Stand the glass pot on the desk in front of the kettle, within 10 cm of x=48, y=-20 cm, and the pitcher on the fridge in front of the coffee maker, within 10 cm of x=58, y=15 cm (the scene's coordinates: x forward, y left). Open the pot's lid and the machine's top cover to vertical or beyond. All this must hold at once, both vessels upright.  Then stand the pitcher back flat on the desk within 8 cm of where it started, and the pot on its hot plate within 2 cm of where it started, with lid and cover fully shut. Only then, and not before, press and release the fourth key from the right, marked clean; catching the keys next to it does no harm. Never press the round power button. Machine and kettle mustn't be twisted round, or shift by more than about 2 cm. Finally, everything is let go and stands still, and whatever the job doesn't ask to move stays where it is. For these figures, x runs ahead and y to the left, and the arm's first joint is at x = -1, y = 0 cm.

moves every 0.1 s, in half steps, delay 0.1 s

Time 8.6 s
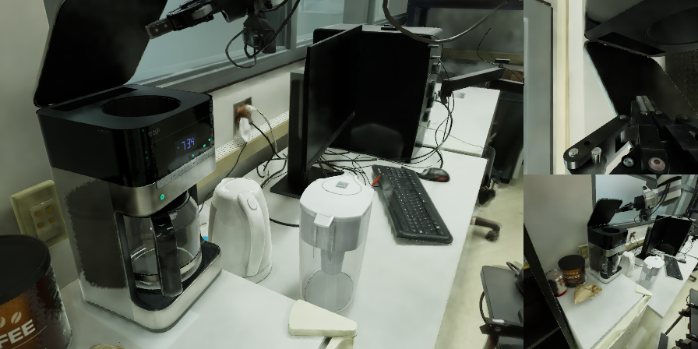C526 R454517419410537476527501404000e601476358

R431492532497520503500
R434496529497520503500
R437496530497520503500
R452498522498516501500
R457500519498514501500
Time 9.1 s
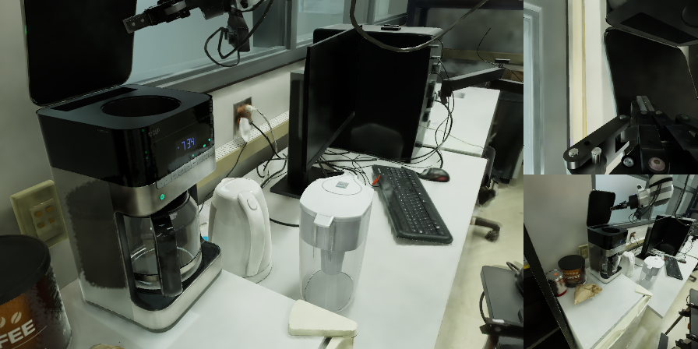C526 R445516423408534483518501402000e594481360

R462500518498512501500
R464500517498512501500
R466500515498512501500
R473502513498512499500
R474502511498510499500
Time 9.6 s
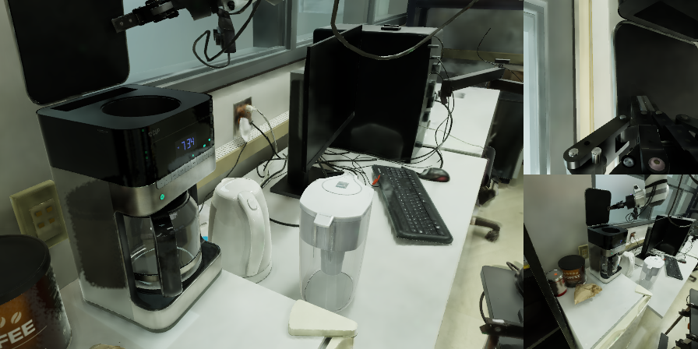C526 R439516426407533486516501401000e590485361

R474500509498510499500
R474500511498508501500
R478500510498508499500
R483502508498508499500
R488502507498508499500
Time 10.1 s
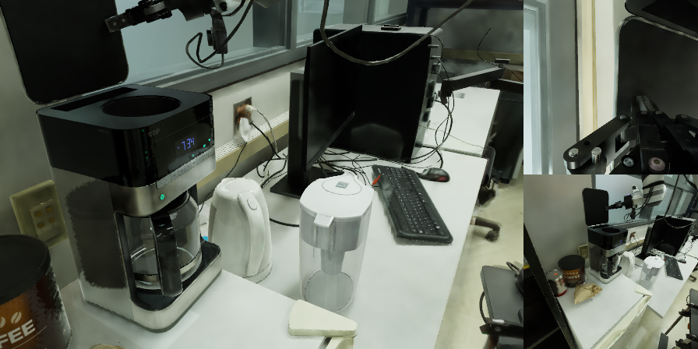C526 R436516427406532486515501401000e588487362

R492500506498508499500
R495500505498508499500
R495500505498508499500
R496500501498506499500
R496502499
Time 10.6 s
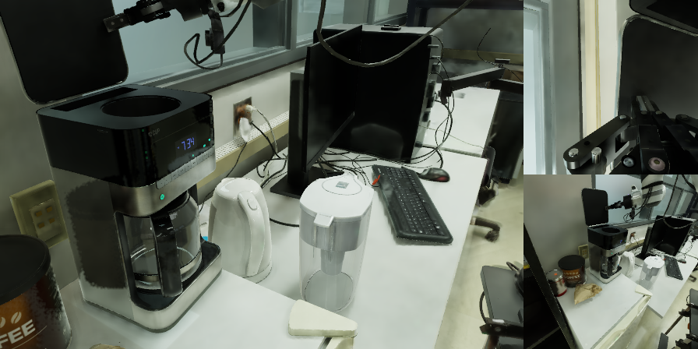C526 R436516428406532488512500401000e587488362

hold
hold
hold
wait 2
R532502497500504492500
R562504495501508484500
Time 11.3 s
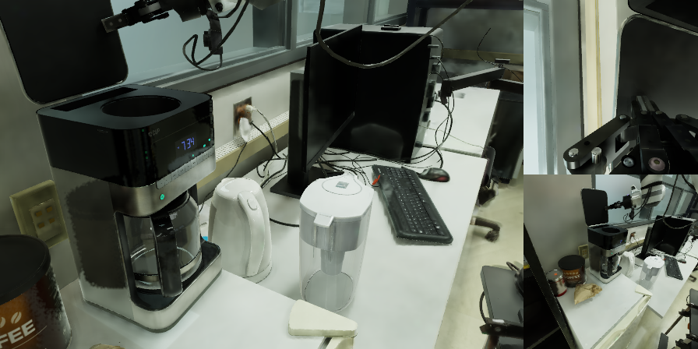C526 R435516428406532490511499401000e587488362

R591506488500512477500
R588502482499508481500
R605502476498508479500
R616508473498510477500
R628514474497512474500
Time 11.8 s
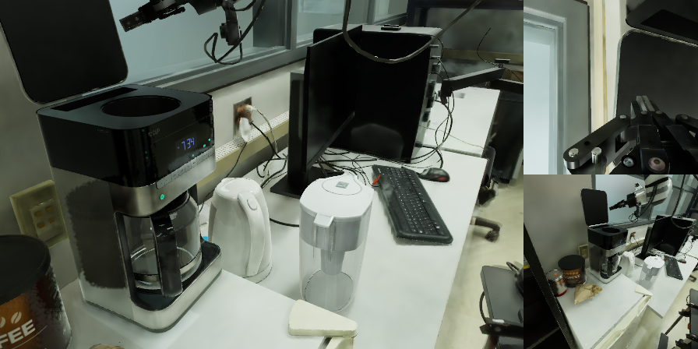C526 R444516429409541496504500400000e592482358

R610512471496510478500
R615512468496510478500
R619514469496510476500
R629518470497512474500
R610514471495508480500
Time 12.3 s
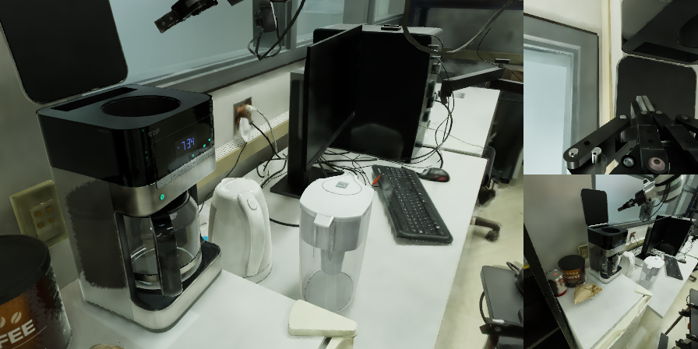C526 R459517428415553504496500400000e603473353

R613516470493510479500
R618520473493512479500
R626524475494516476500
R605520474493512481500
R607524474491516481540
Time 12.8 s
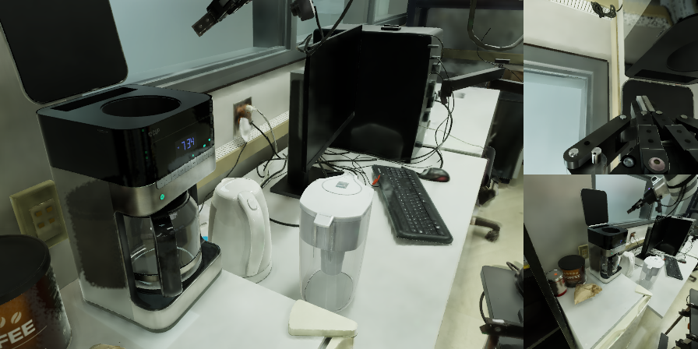C526 R475518427424564511486500401000e615467349

R611530482489522480540
R612536486489524480540
R612544493485530481540
R613550499482536482538
R590542499485528485530
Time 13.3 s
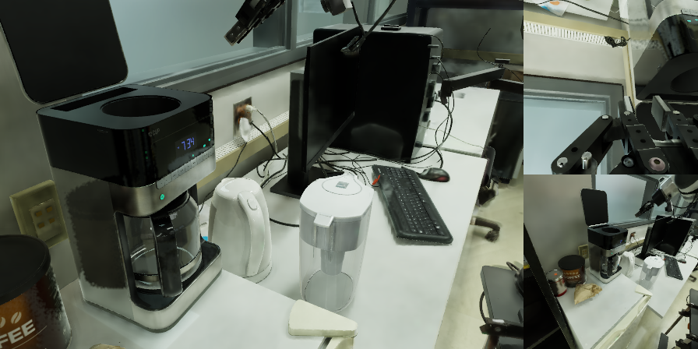C526 R490522428434573518471497404033e625464347

R586546504485532487521
R585550508483536487513
R592558514480542484500
R598562515478546483500
R599564516476548483500
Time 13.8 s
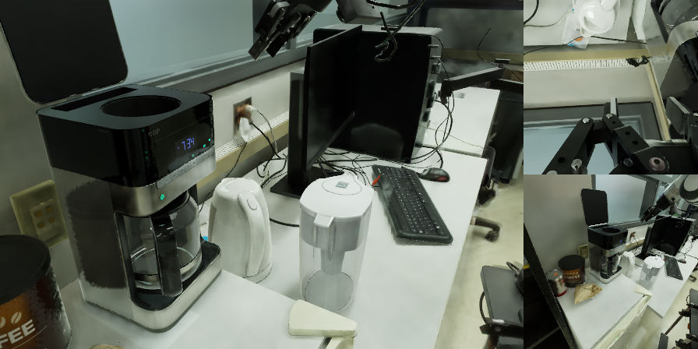C526 R501530433445579527448493415058e630463347

R602564514476548481500
R602562513476548481500
R602560513476548481500
R602560514476550481500
R602560514474550480500
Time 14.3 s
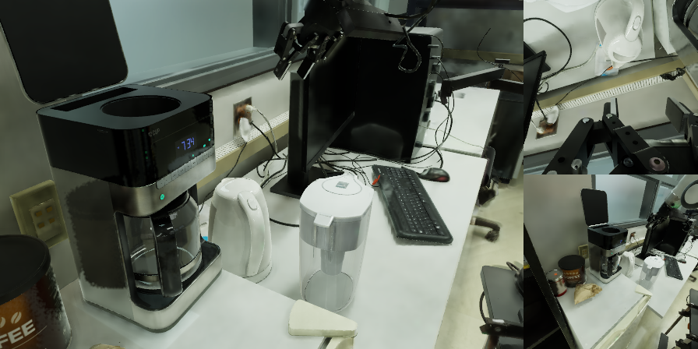C526 R515541439461587531424489436058e631463347

R599562516477550479500
R596564519477550479500
R594566521477550479500
R591566524477550479500
R590564528477552479500
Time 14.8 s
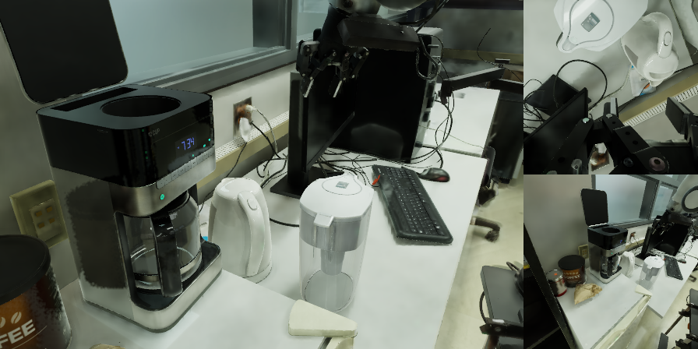C526 R529551443479594528407489464058e630463348

R589562532477552477500
R583566536477550479500
R578572539478550481500
R558558529481538486500
R551564527480536490500
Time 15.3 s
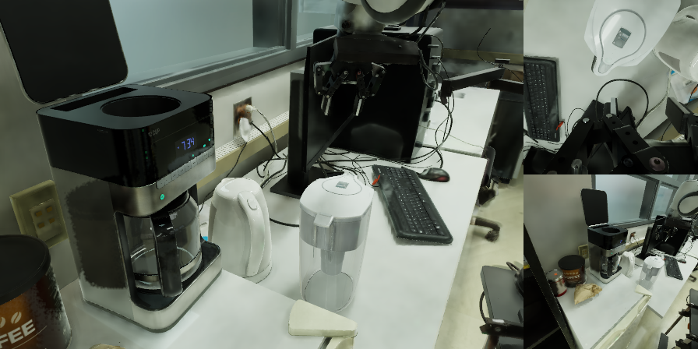C526 R542562450495598521400496495058e625465353

R545570525479536494500
R541566522478534496500
R542574529478536498500
R539576530480536498500
R536574527480534498500
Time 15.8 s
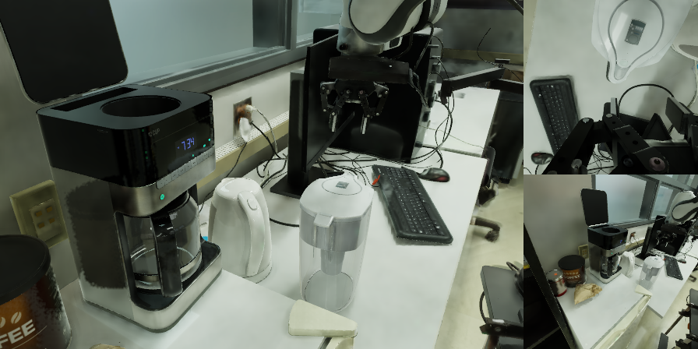C526 R548574456499599513401497516058e618468359

R528556518484526498500
R523548515486522498500
R520538512485520500500
R520534510485518500500
R523530509487516501500
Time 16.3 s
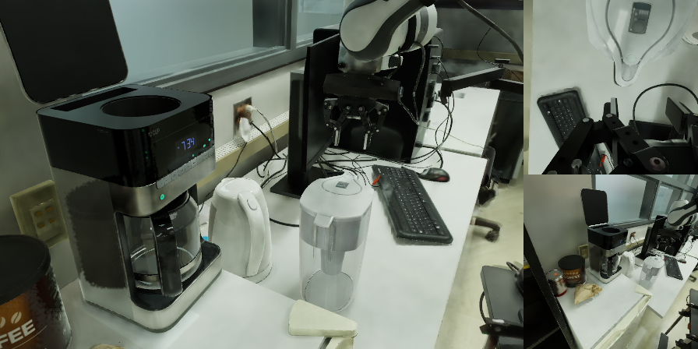C526 R551584461500600507405498531058e612473364

R522528504488514499500
R519524499488512499500
R517520499488512499500
R517518499490512499500
R520518497488512499500
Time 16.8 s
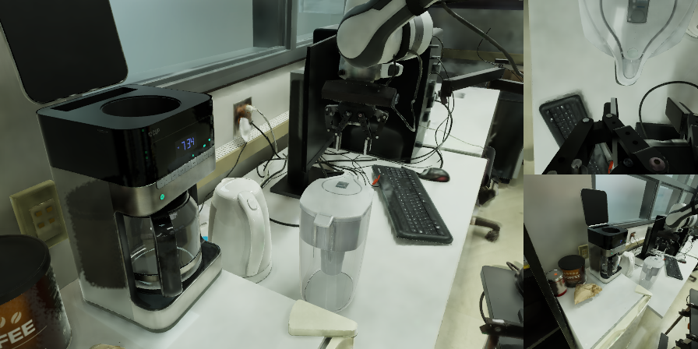C526 R553589464500600505407498537058e609475367

R518516495490510499500
R517512492490508499500
R515506490490506499500
R513502489490504499500
R514502487492504500500
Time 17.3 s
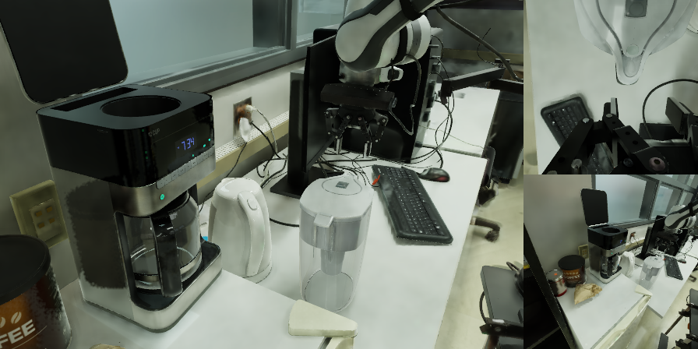C526 R553591465500600504409499541058e608476369

R514502487490502499500
R514500487492502500500
R509500492
R505498495
R501498496
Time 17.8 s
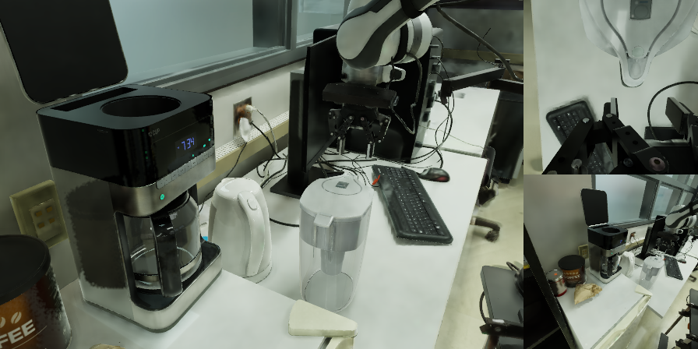C526 R555592464500600500410500543058e608476369

hold
hold
hold
hold
R500528500
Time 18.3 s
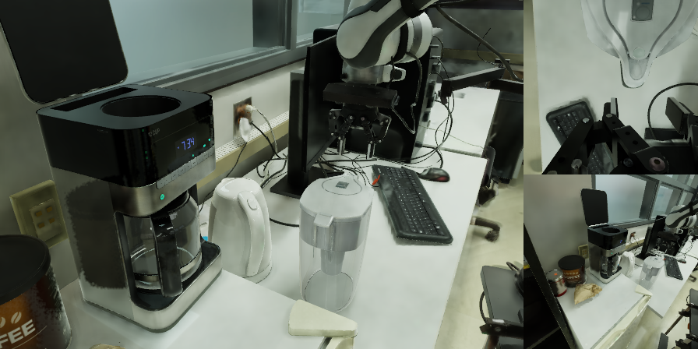C526 R555591464500600500409500542058e608476370

R502556501
R503584503
R504604507
R502600509
R500590508
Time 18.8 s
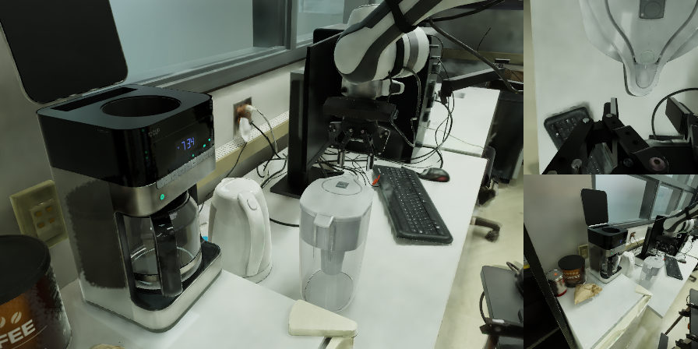C526 R556601463501600498409502542058e606479372

R496572507
R494558507
R495550505
R495548505
R496536505
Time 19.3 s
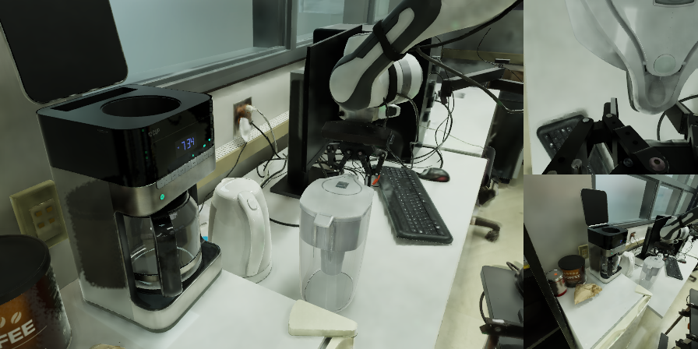C526 R556613464501600498409502542058e601484375

R496526505
R496516505
R495510505
R497508503504502501460
R500506500502502501460
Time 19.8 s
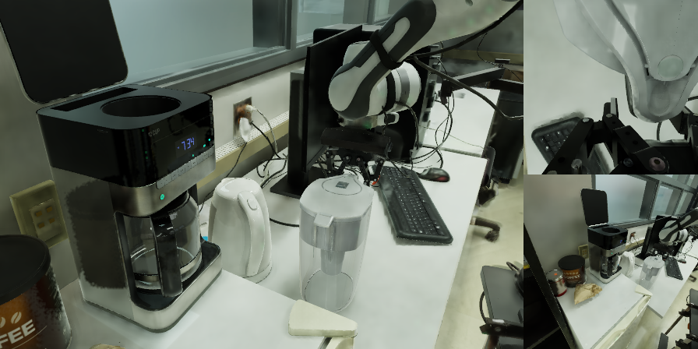C526 R556616464501600499409501542057e600485377

R501504498502502501460
R501502498500502500460
R501500498500502500463
R501500496500502500466
R501500496500502500466
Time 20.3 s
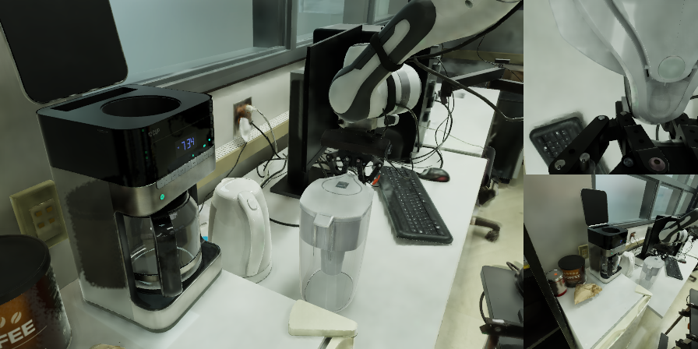C526 R556617465500600500409500542034e600485377

R501500496500502500466
hold
hold
hold
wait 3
R498492491
